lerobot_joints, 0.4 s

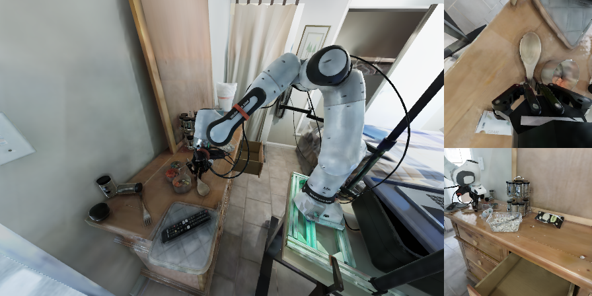R joints -25 25 43 -123 -1 145 49, 553 220 307, -1 29 -96, 53 81 24, 16. Camera 234 598 801, 38 -75 -54, -88 -47 4
{"j1.pos": -25.4, "j2.pos": 24.8, "j3.pos": 43.4, "j4.pos": -122.6, "j5.pos": -1.5, "j6.pos": 144.6, "j7.pos": 49.2, "grip.pos": 18}

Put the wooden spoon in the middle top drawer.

{"j1.pos": -27.2, "j2.pos": 20.6, "j3.pos": 47.4, "j4.pos": -126.3, "j5.pos": 4.5, "j6.pos": 143.3, "j7.pos": 47.9, "grip.pos": 0}
